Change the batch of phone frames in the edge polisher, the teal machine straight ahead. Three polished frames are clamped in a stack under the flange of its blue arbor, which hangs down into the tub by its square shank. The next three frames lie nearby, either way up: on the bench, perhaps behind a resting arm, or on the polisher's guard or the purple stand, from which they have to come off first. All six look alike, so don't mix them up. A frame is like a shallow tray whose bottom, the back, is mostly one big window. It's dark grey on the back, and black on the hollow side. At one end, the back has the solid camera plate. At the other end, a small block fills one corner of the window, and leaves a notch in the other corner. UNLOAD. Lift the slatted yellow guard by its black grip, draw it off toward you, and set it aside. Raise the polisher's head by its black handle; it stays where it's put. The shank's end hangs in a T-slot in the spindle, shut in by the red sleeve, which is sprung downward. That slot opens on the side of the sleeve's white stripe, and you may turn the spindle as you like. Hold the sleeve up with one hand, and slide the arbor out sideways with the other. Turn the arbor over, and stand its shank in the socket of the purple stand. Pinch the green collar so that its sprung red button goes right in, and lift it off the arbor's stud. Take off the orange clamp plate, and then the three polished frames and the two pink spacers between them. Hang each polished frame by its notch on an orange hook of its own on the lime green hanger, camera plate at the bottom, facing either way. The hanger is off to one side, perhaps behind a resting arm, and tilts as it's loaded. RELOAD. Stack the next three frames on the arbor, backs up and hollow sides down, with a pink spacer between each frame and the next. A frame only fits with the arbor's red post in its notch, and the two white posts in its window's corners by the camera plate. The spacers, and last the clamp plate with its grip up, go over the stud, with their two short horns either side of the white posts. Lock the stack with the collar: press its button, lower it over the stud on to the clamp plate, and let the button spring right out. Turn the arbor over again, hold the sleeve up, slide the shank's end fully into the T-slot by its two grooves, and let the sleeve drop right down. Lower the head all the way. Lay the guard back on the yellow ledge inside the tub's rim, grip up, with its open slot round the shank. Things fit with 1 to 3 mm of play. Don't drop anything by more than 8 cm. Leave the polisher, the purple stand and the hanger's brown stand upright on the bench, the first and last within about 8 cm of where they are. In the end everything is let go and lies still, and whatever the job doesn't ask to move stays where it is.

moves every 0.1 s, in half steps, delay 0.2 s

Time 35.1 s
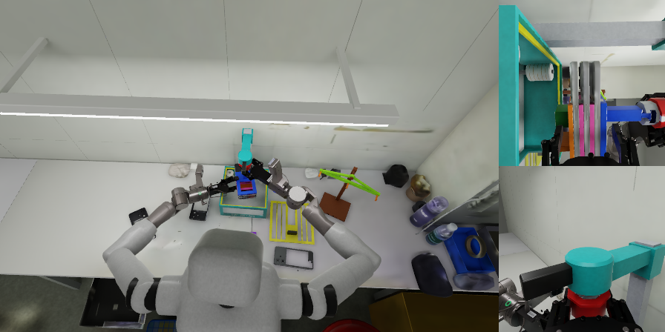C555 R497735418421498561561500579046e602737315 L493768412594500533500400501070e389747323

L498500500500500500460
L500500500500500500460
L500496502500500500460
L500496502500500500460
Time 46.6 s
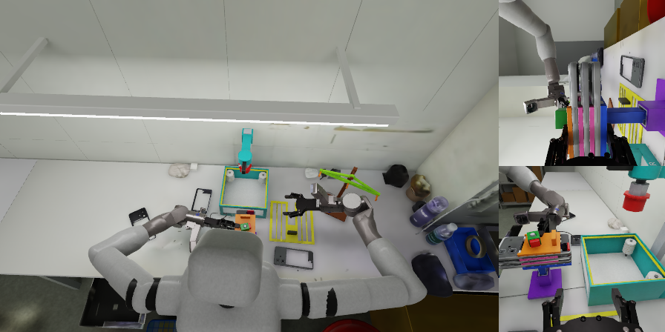C555 R541758379408536516516499599070e619717291 L494770357597500477500600499050e380738321

R514506491498498496500
R514508489498496496500
R514508491498496496500
R510504496
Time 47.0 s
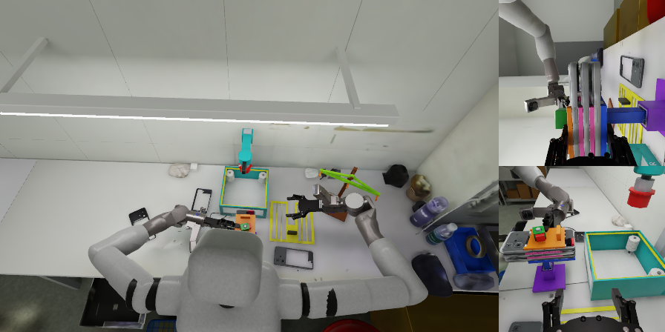C555 R544759377408538512513499599070e619716290 L494770357597500476500600499050e380738322

R506502500 Le500490508
R504502500 Le500492506
R502504500
R502502500
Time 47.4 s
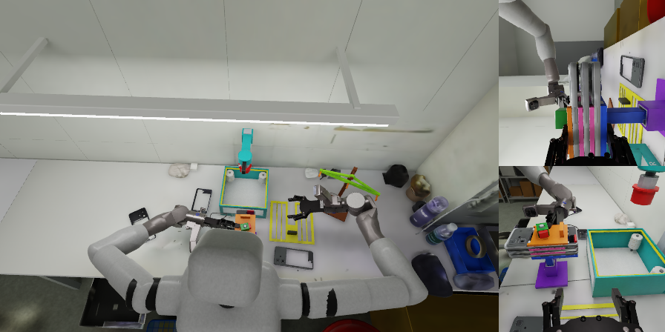C555 R545759376409539511512499599070e619716291 L494770357597500477500600499050e380737322

hold
hold
R477508489508490494490 L498522500
R451514478515478485490 L496540502
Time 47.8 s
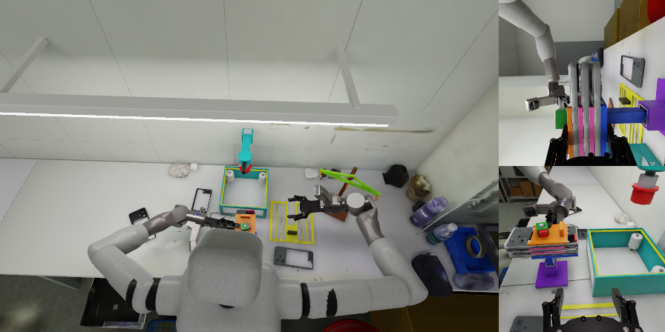C555 R545759376409539511512499599070e619716291 L494770357597500477500600499050e380737323

R435508475519470485494 L498532502500500500521
R437502477521470487500 L500514502500500502521
R445500478521470487500 L500502500500500500518
R449500478521470485500 L500506498
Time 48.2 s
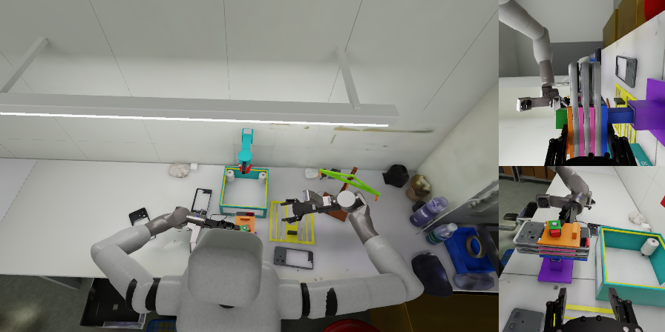C555 R536762372412548503497488599061e618718294 L494774357597499476501600500059e381738323

R455496484519476487500 L470508505500498502500
R461494486516478489500 L441508515
R469498487514480491500 L429510521
R469496487516480489500 L435510531500484502500
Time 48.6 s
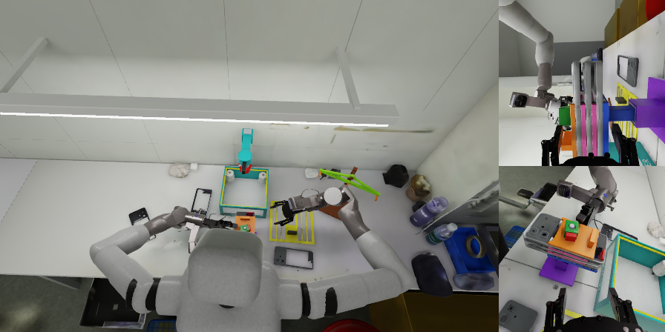C555 R527763368419558493474475594061e616721300 L489774358597499477501600500070e380737322

R469496485515476487500e491492530 L438510539500472502500
R473494489512482491500e495486526 L451512526498478504500e473478475
R478494491514482489500 L451510526498478502500e477478477
R475494489517476485500 L446510535500474502500
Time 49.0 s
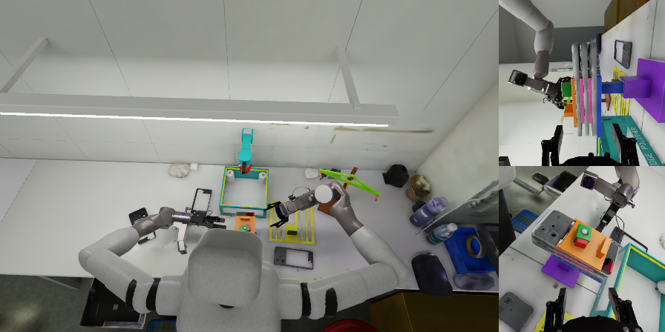C555 R522763366424564489461470587061e614722304 L478774364599499488501600500070e375734318

R478492491514480489500 L455512526500480504500
R478492491514482491500 L455512524498478502500
R477494489515478485500e491478532 L446508535498472500500
R479492489512482489500e493472528 L455514522498480504500
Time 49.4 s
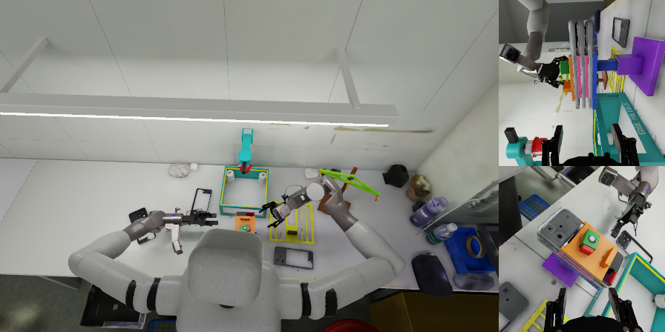C555 R519762365432572486448466578061e612720309 L469775371600499504501600500070e371730313

R484490495514482489500 L457510524500478504500
R482494493515478485500 L448508534500472500500
R482494491512482489500 L455512524498480502500
R482492491512480489500e487468531 L480510505498492502500
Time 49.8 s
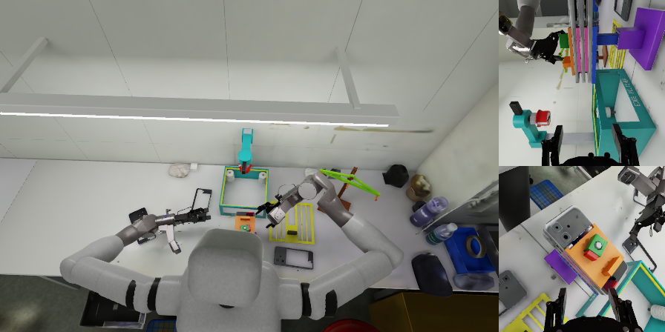C555 R515762363443581485433465565061e610716316 L458775379597499525501600501070e368728308

R481494489515474483500e484458539 L494506500
R475490489519470479500 L498506498
R475490487519470479500 L498506498
R475492487517470481500 L498506498
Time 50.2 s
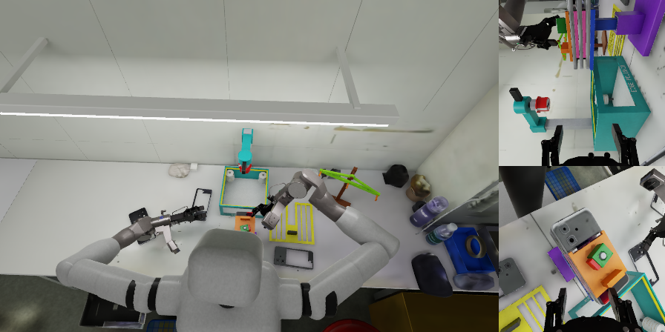C555 R512761361454588484420467550061e606710323 L456776380596499528501600500070e367727306

R477492489517470481500 L498506498
R479494489517470479500e460430540 L498504498
R477494489517468479500e456428538
R477494489515468479500
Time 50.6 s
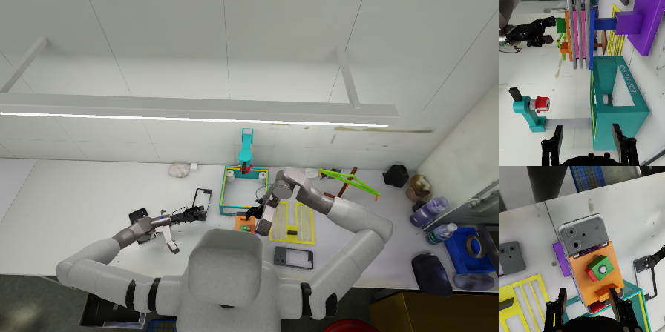C555 R508760359468594487409473531061e601702330 L456776380596499528501600500070e367727306

R477496489515470479500
R477498489513472479500e443438529
R479498489511474483500e447440522
R484498493509480486500
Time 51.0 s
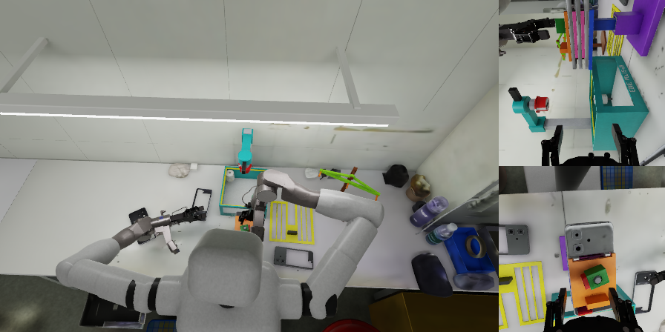C555 R503759356486599492401486506061e590689338 L456776380596500529500600500070e367727306

R488500495507484488500
R488502495508484490500e462456506
R486502493506484492500e460446502
R490498494508484490500
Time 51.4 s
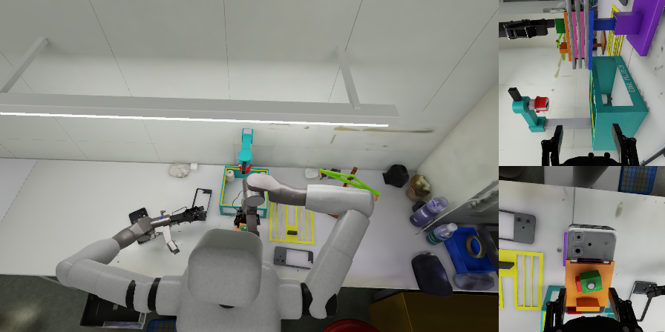C555 R501759355494600496400494494061e583682341 L456776380596500528500600500070e367727306

R494498496506490492500
Re482474497
Re490478494
hold
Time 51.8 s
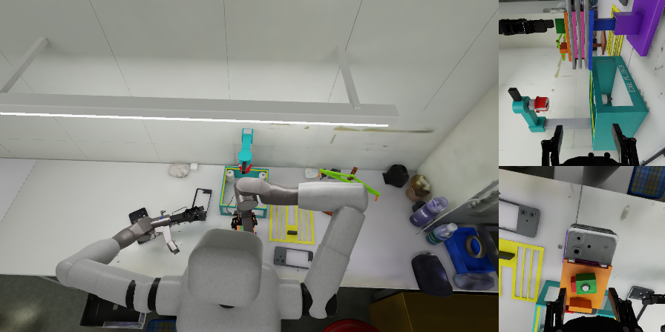C555 R499759354499600499401499486061e577675341 L456776380596500528500600500070e367727306

hold
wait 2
R502510500498488500500
R504520504498478500500
R504530502498486500500e488486499
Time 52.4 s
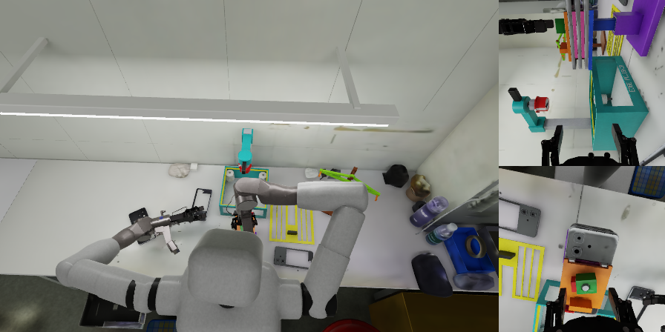C555 R499759354500600500401500484061e576673340 L456776379596500528500600500070e367727306

R502532500e482476495
R506530504
R504528502
R502520498e482480497
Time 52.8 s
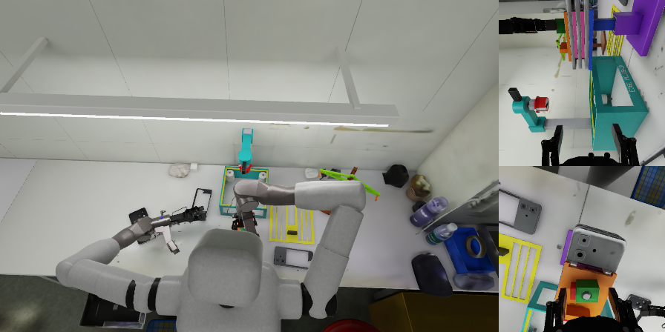C555 R499765355500600499403499476061e573671340 L456776379596500528500600500070e367727306

R500510496e484476493
R504500502
R502500500500500500460
R502500500500500500460
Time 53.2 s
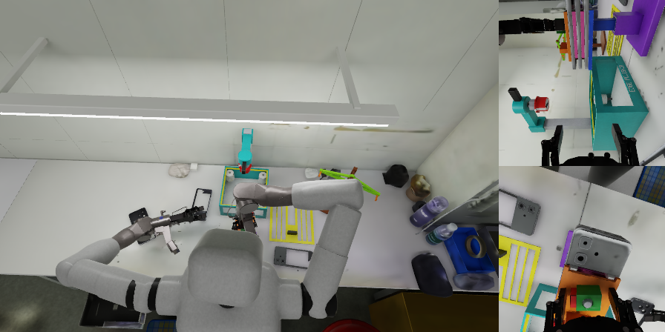C555 R499768355500600499403499476061e571669340 L456776379596500528500600500070e367727306

R502500500500500500460
R500500498500500500466
R500500500500500500466
R500500500500500500466
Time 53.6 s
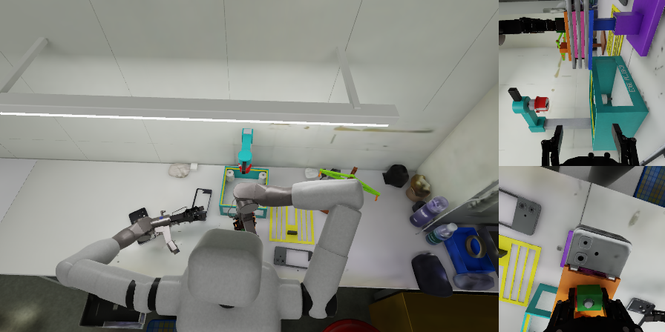C555 R499768354500600499403499476035e571669340 L456776379596500528500600500070e367727306

R500480500
R500460498
R498468502
R498488504e494480490
